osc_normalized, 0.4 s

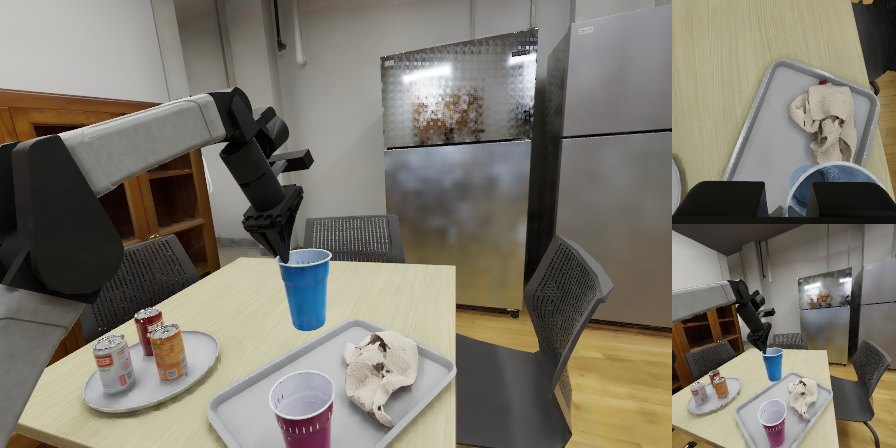R 467 -123 274, 45 -18 -87, -26 -96 7, 4. Camera -31 -349 452, 94 24 -23, 23 -97 -8

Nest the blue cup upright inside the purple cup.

[-0.263, -0.049, 0.057, 0.009, 0.015, -0.076, 0.92]
